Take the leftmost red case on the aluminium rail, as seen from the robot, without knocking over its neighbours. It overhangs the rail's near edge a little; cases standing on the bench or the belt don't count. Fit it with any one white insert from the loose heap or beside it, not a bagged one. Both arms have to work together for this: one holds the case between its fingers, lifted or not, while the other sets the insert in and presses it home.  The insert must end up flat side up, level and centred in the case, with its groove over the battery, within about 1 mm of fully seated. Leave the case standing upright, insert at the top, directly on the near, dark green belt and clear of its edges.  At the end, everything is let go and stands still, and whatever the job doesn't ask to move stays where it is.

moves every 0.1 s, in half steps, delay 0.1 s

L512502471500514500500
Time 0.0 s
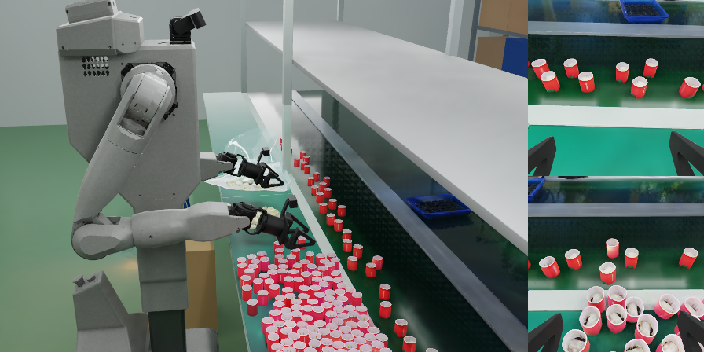C520 R535691629592536512513499401089e377681614 L515693755591537515517498401089e359680724

R499502506 L522512443500528502500
R499502506 L522510444500526500500
R499500504 L523512451502524500492
L524514441502528502492
L522512443500528502495
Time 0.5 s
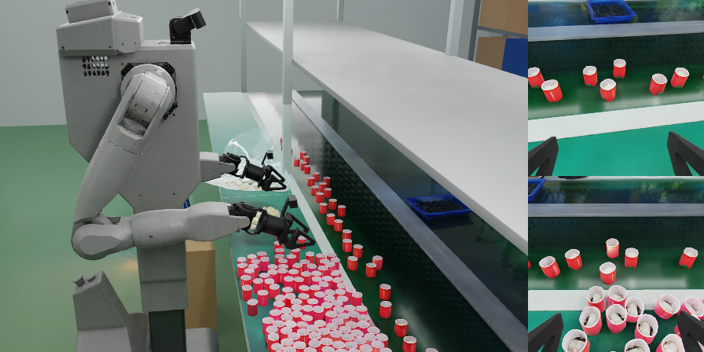C520 R535691629592536512513499401089e377681614 L520694740593537493494498400081e362682733

L525508451502526500495
L526514443502530500500
L522514443500526500500
L525510451502524500500
L526512443502528500500
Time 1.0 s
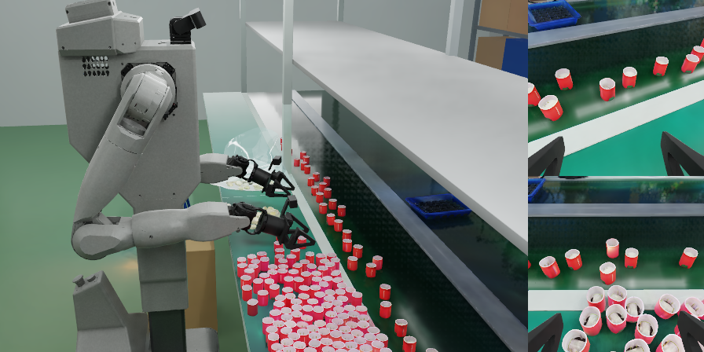C520 R535691629592536512513499401089e377681614 L526695729589537474473499404076e369683743

L522512446502526500500
L526508455502524500491
L528510443500530500491
L524512445500528500495
L527506453502524498500
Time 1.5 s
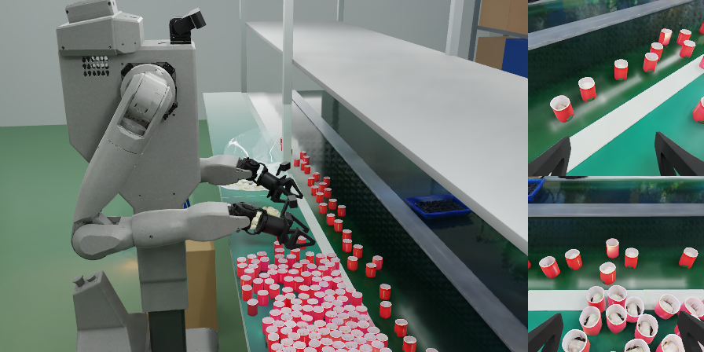C520 R535691629592536512513499401089e377681614 L532697712579537451447499415066e381685752

L528510445502528500500
L524512447502526502500
L531506452502524500491
L530508446500528500491
L524512447500526500495
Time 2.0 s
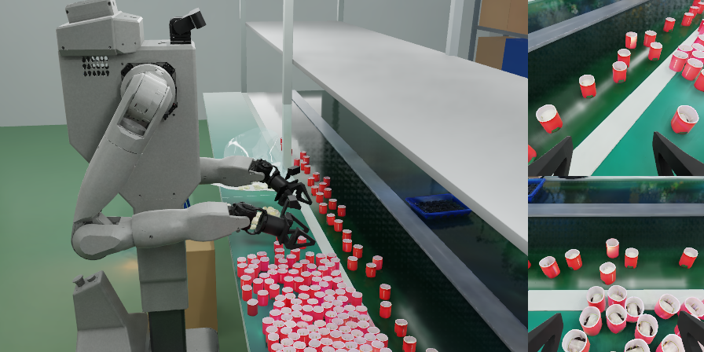C520 R535691629592536512513499401089e377681614 L537698701567537436431499428060e394686757

L529506452500524498500
L530510444502528498500
L525512449502524500500
L531504452502524498492
L530506444500528500492
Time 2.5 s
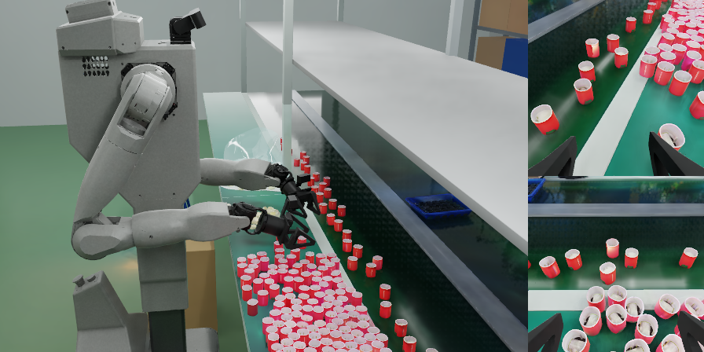C520 R535691629592536512513499401089e377681614 L542700687550537422416500446055e411686759

L526512441500526500495
L530508442500520498495
L527516435500522500495
L522522426500524502500
L522520426500518500500
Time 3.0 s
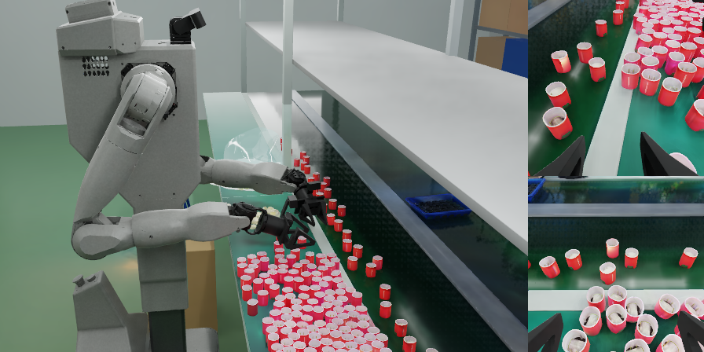C520 R535691629592536512513499401089e377681614 L547704671529538412405500468043e428684756

L522520430500514500500
L515524435500512500500
L508518455498508500500
L505514464498506502493
L504516468500506502493
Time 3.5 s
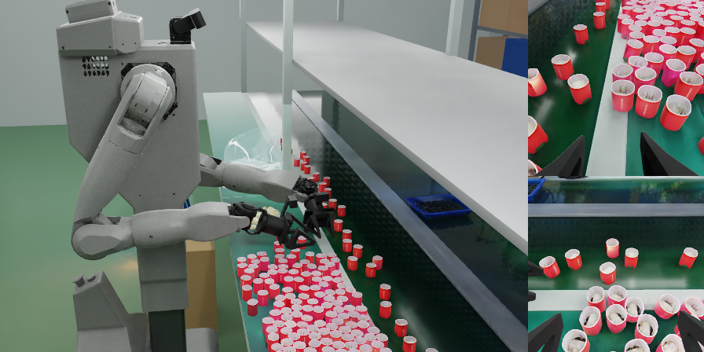C520 R535691629592536512513499401089e377681614 L551707660522537410403501477042e438683749

L506518469
L503512466500506500500
L500508470
L501510476
L501510480500502500500
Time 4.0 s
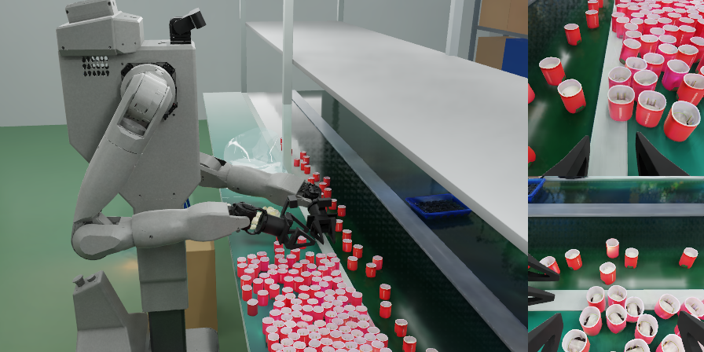C520 R535691629592536512513499401089e377681614 L552710655518538409402500481036e441683745

L501510480
L501510478500504502500
L499508480
L500504486
L497504492
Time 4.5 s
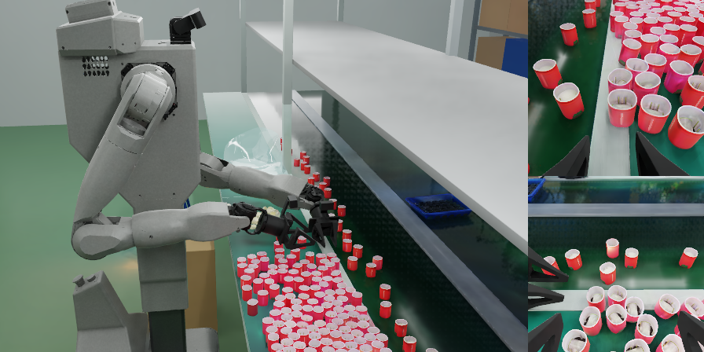C520 R535691629592536512513499401089e377681614 L553711652516538409402500482036e443682743

L497504494
L497506494
L497506494
L497504494
L499502496
L498500498
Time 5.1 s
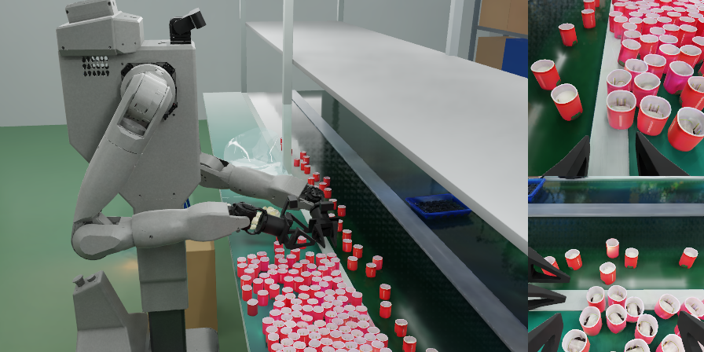C520 R535691629592536512513499401089e377681614 L552711651516537409402500483036e444682742

hold
hold
L500508488
L500516474
L499522465
L499516465
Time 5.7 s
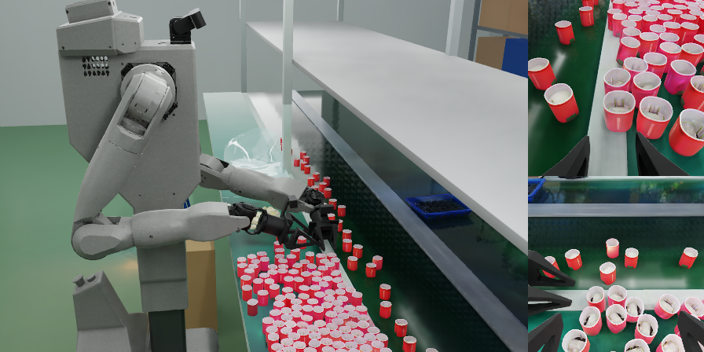C520 R535691629592536512513499401089e377681614 L552714649516538409401500483036e444682741

L503508478
L506504483
L506504485
L506504487
L504502488
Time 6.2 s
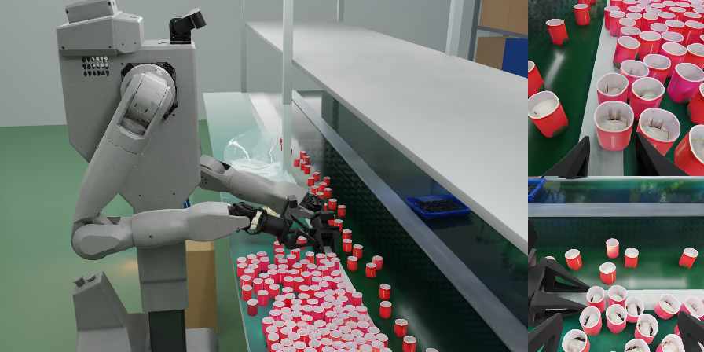C520 R535691629592536512513499401089e377681614 L552717643516538409401499483036e445682737

L504502488
L506502489
L506502487
L504500488
L503500494
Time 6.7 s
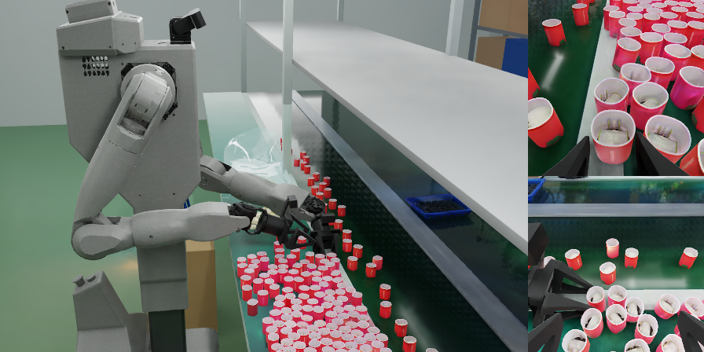C520 R535691629592536512513499401089e377681614 L552718640516537409401499483036e446682735

hold
hold
hold
L504498501
hold
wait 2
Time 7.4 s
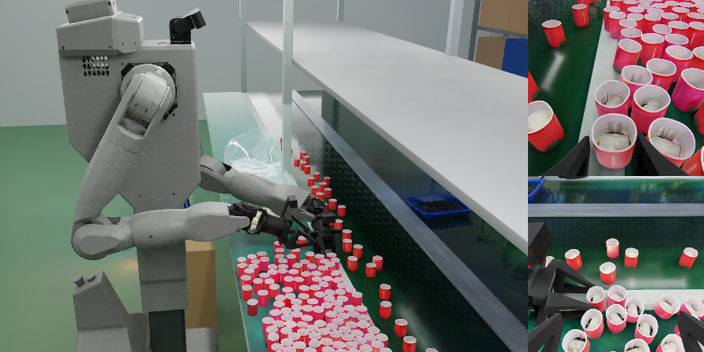C520 R535691629592536512513499401089e377681614 L553718640516538409401500483036e446682734

hold
L498500500500500500482
L498500500500500500482
L496474512500500500490
L495452522500500500490
L494432531500500498490
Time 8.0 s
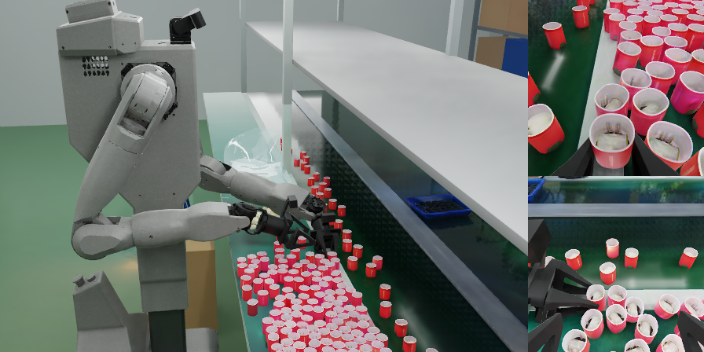C520 R535691629592536512513499401089e377681614 L552715640516538409401500483029e446682735

L494434542
L491444539
L490450541
Re502500488 L491450547
Re502500486 L493452552
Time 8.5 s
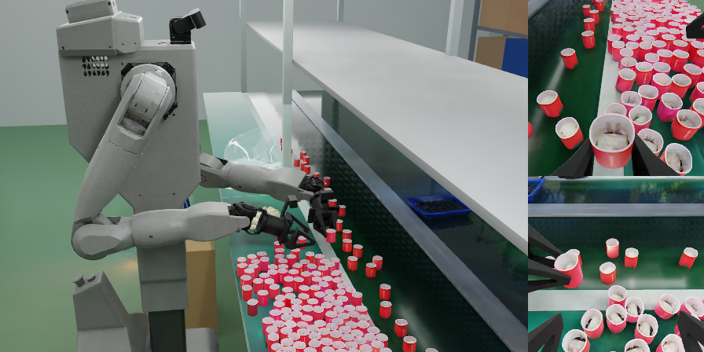C520 R535691629592536512513500401089e377681613 L552697649516537409401501483029e443682744

R491500521497488504500 L497472564500496500490
R482502544495478505500 L496492574
R476500557495474507500 L495504580502496502490
R482502530495486505500 L495508554
R482500528495484505500 L497504554500496502490
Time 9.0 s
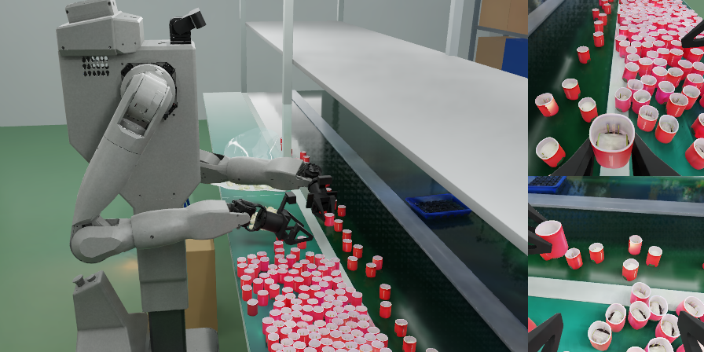C520 R533691637589540523525498403089e377680607 L552693664519538409402501480029e441682752

R478502541495478505500 L496500560
R475500551495474507500 L494502574500498502490
R484502530495484505500 L500508561
R486498530495484503500 L498506558502496500490
R480500542495478505500 L496500560
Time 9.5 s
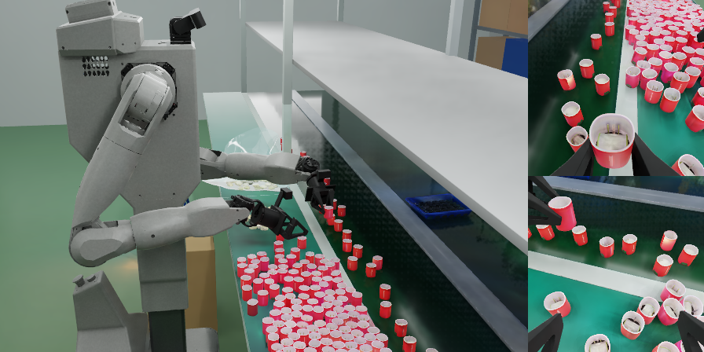C520 R528692646582545535540497409089e379679599 L553693678522538410403501476029e438681759

R474498555495474507500 L494502572500496502490
R490496529495484503500 L500506559
R490494529496484501500 L498508558
R482498542497478506500 L494502560500498500490
R476498553495474507500 L498502574
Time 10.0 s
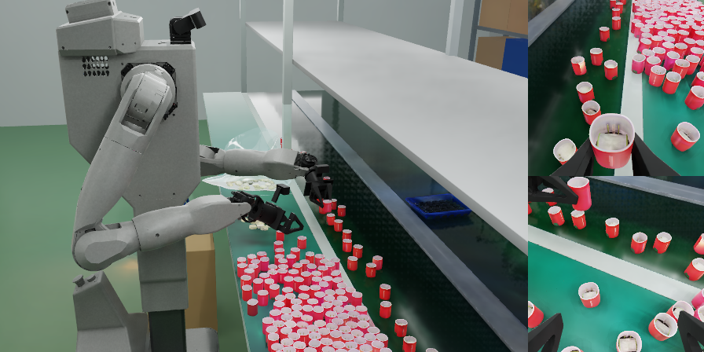C520 R523692656573550547556497417089e383679592 L553692691524537410403501474029e435679766

R490496531495484503500 L498506560
R492494529496484501500 L498504554502496502490
R482500542495480505500 L498504560
R479498550495474505500 L496506574500496502490
R490496531496484501500 L498504560
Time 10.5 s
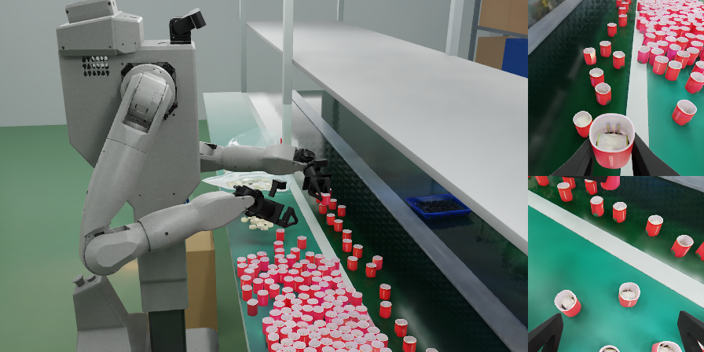C520 R517692669558556559572499431089e391679585 L554692707527537411404501471029e432678772

R492500527496484501500 L498506558
R483504538493480505500 L495506562500498502490
R479504550493474505500 L498504574500496502490
R494498527496484501500 L498504560
R494504525496484501500 L498504558502496500490
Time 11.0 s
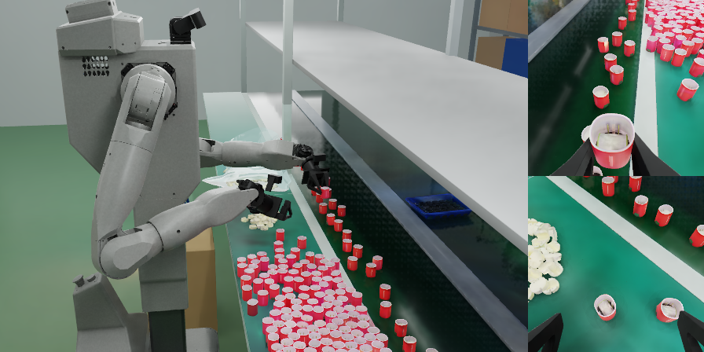C520 R512692678547559566582499443089e400680581 L555692720530537412405501468029e430676777

R484510540494480503500 L497504562
R477514551493474505500 L498504574500496502490
R494502529496484501500 L500506559
R494506531494482499500 L496502528
R484516544492476501500 L492504499
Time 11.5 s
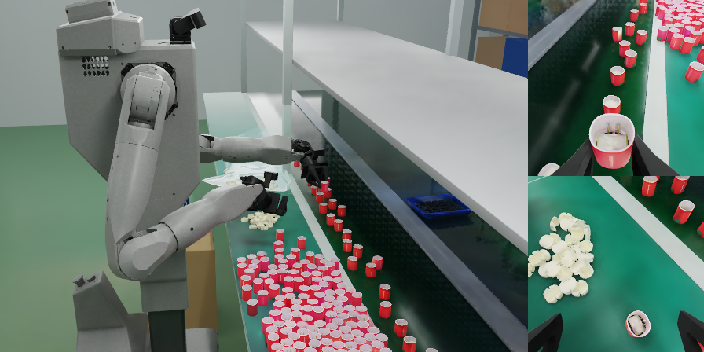C520 R509694688534563570591499457089e412680578 L555692735533538414407501464029e429673782

R479516550494474503500 L493502493
R487512547494476501500e571498496 L495502495
R488518545492476499500 L496500497
R490518541492476499500
R499508522496488499500
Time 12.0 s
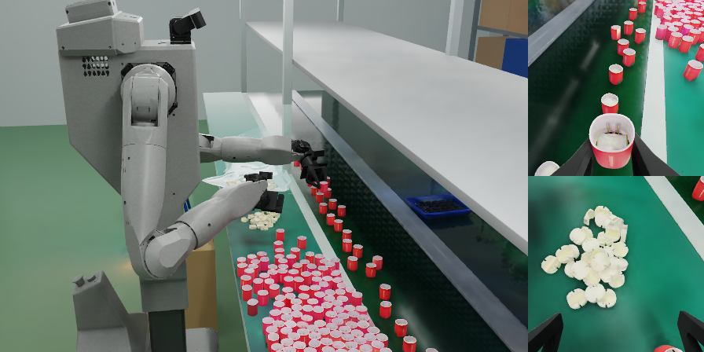C520 R501700702514568572598501480089e426680578 L555692734532538413406500465029e428673783

R501506520496490499500
R495508522496488499500
R492510525496488499500
R499504520498492498500
R498504516498492500500
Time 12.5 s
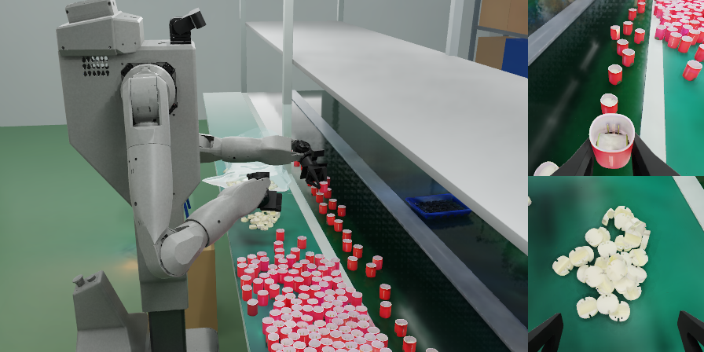C520 R499702706508570571599500489089e433680580 L555692734532538413406500465029e428673783

R496504514498492500500
R498504514500494500500
R500504514500494500500
R496504516498494500500
R496502512
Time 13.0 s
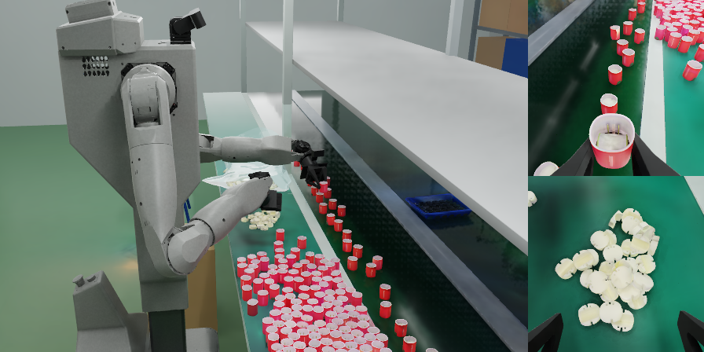C520 R498703709503571570600501494089e437680581 L555692734532538413406500465029e428673783

R501498504
hold
Re493504505
Re493504505
hold
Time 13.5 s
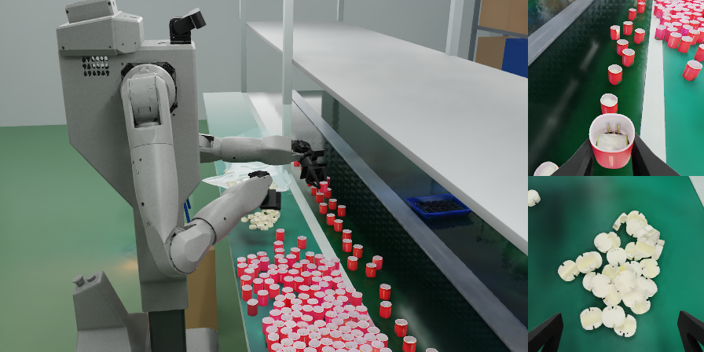C520 R498703711503571570600500496089e438681582 L555692734532538413406500465029e428673783

hold
hold
hold
hold
hold
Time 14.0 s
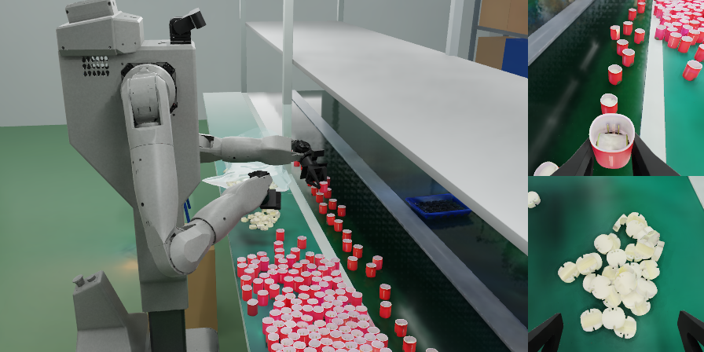C520 R497703711503571570600500496089e438681583 L555692734532538413406500465029e428673783

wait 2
R482504526498488500492
R467508550496476499492
R466502558498472498495
R480490560501474494491
R480496560497474494491
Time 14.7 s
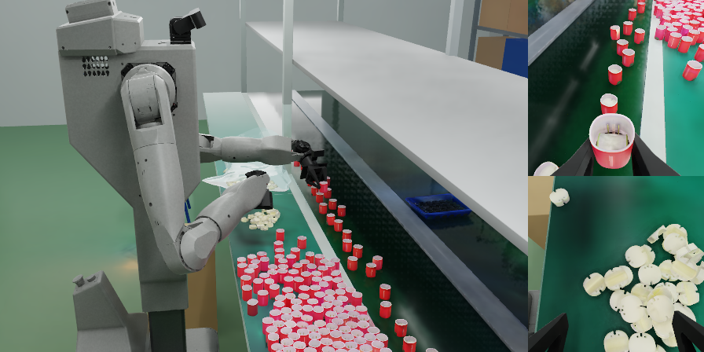C520 R489706719491573568599502511079e443681587 L555692734532538413406500465029e428673783

R482500554495476495495
R471496561499474496492
R471496563499472496492e542502558
R476498555497474495495e536502558
R471498561499474496492
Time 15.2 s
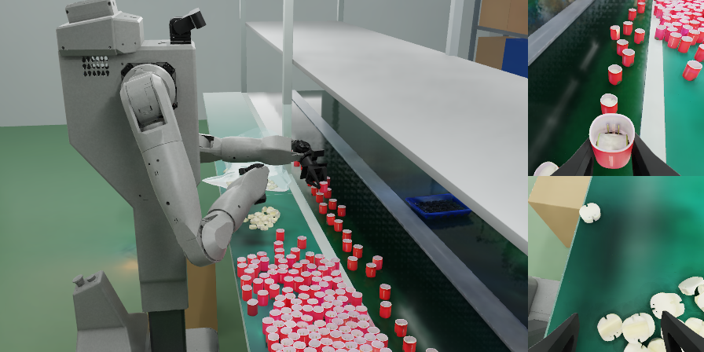C520 R481708733477576561594500535064e455681599 L555692734532538413406500465029e428673783

R467498564499472496491
R472500559496474497495
R473496561497474495492
R471498563499472496492
R478496557499476496495
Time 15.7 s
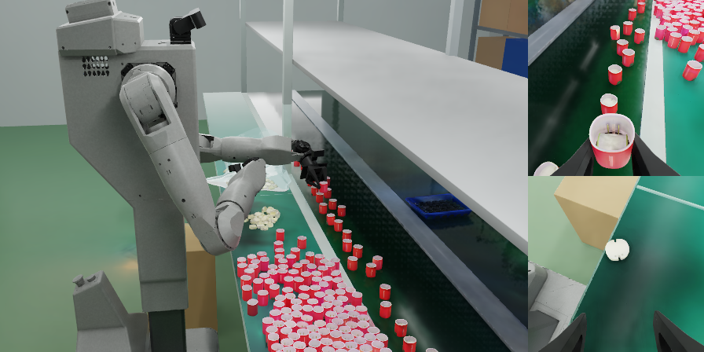C520 R471709746465578552583501556046e464680613 L555692734532538413406500465029e428673783

R474498555499476496492
R477502549499478496492
R480504544498482498495
R485500536498486498500
R491500523498490498500
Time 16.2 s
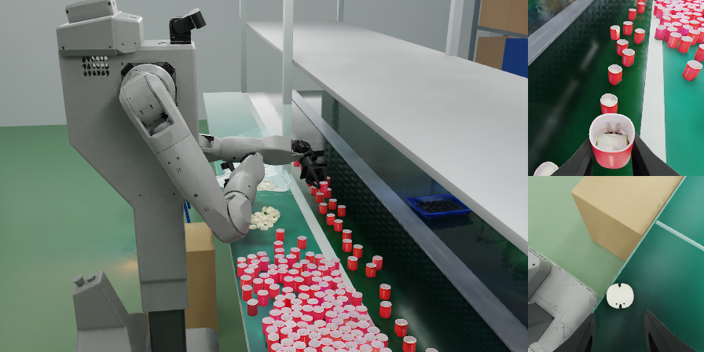C520 R465711756458579544573501568038e469678625 L555692734532538413406500465029e428673783

R496504516500494498500
R499512508e490504511
R499516504e489506507
R495516505
R491512507
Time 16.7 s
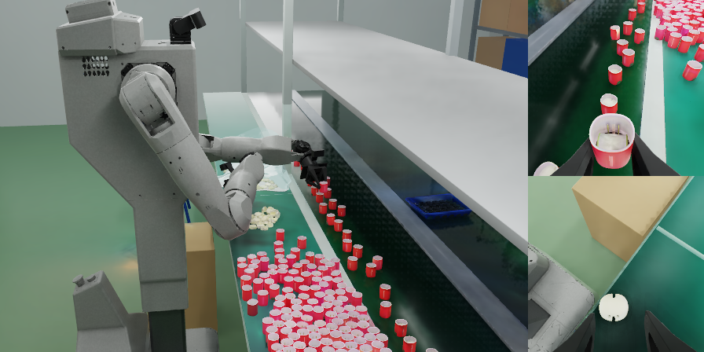C520 R464713759458580542571500571038e469678629 L555692734532538413406500465029e428673783

R493512507
R495512505
R495508503
R497502504
R497498504
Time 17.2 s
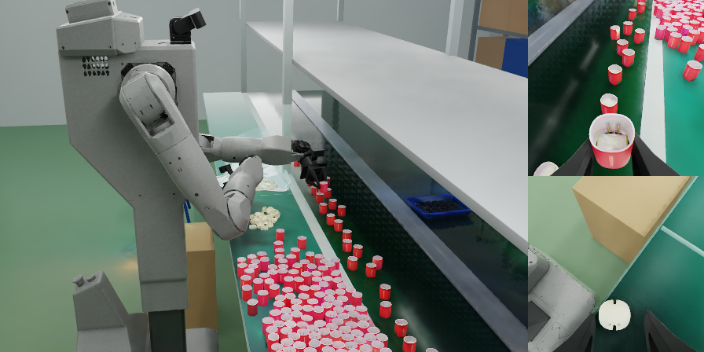C520 R463716759457580542571501571038e468679630 L555692734532538413406500465029e428673783

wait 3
R496506501
R494510501
R494514499
R492516499
R494516499
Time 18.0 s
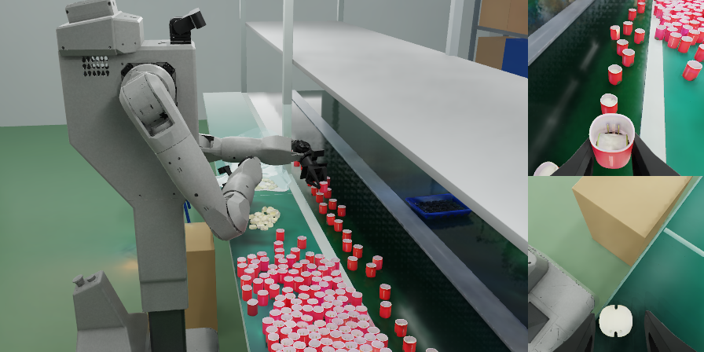C520 R462717760457580542570500571038e467679630 L555692734532538413406500465029e428673783

R494512499
R496508499
R498506500
hold
hold
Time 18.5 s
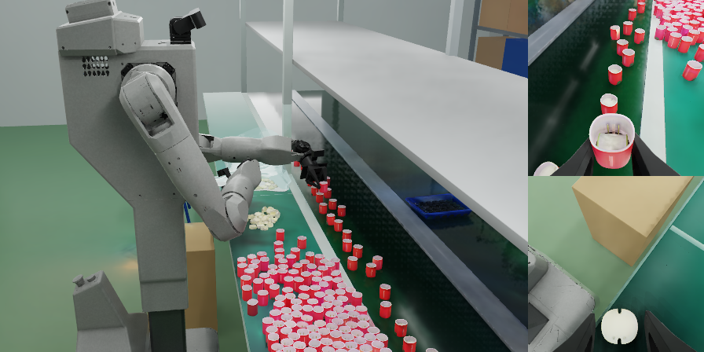C520 R462719760457580542571500571038e466679630 L555692734532538413406500465029e428673783

hold
hold
R500500500500498500483
R500500500500498500483
R500500500500500500491
hold
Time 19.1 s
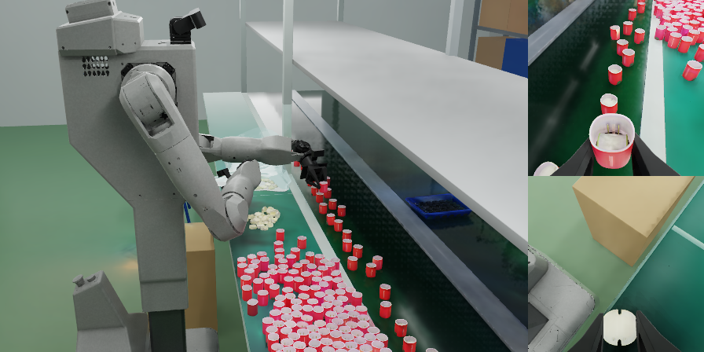C520 R461720760457580542570500571025e466679630 L555692734532538413406500465029e428673783

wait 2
R507476495500500500506
R513454492
R536442471502502500500
R569440451502508500500
R581456441502512500500
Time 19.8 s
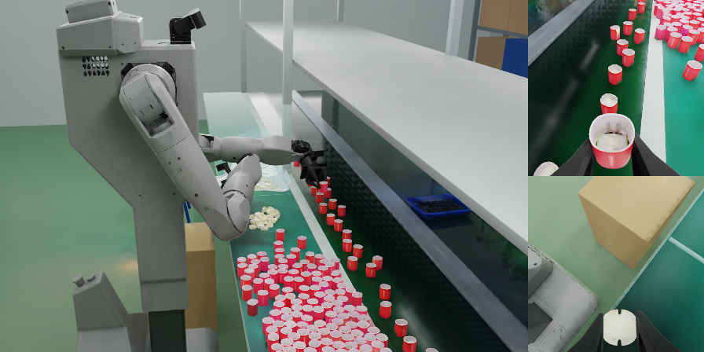C520 R463711757456579543570500572025e468678627 L555692734532538413406500465029e428673783

R571472441504512501500
R556474449504512503500
R527484467502506502500
R530484470504506503500
R539478465505508505500
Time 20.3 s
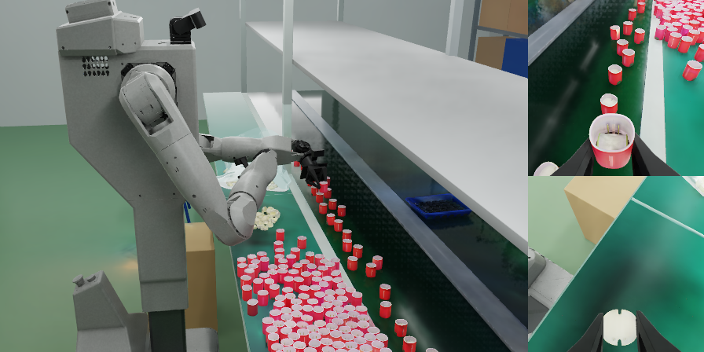C520 R479703747460577549576498565025e472676616 L555692734532538413406500465029e428673783

R555470455505512505500
R545486464502510502500
R542490474502508502500
R547482478504508503500
R560474474506510503500
